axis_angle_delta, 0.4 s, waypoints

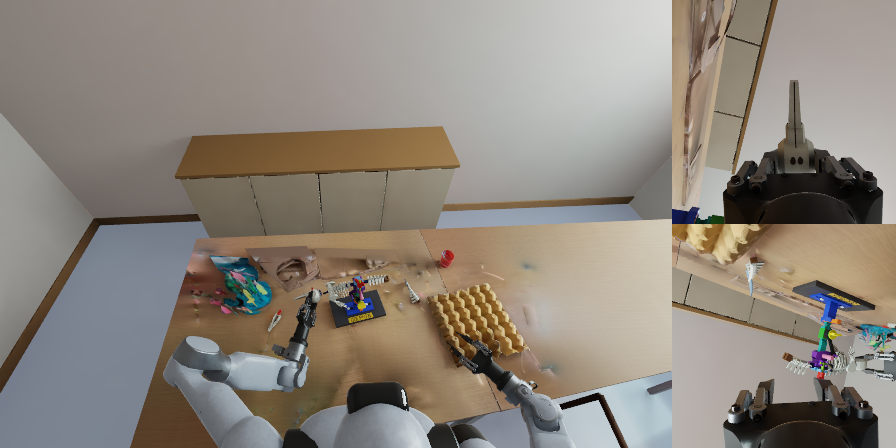R 347 -338 214, 78 61 -12, -62 74 -26, 47. L 553 140 180, 94 -30 15, -5 32 95, 38. Camera -54 53 1290, 66 -1 -75, -4 -100 -2

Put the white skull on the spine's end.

right rotation: 0.71 -0.29 -0.64 0.1; gripper: 4.7
left position: -0.5 -0.6 -0.1; rotation: 0.00 0.71 -0.70 0.8; gripper: 0.0
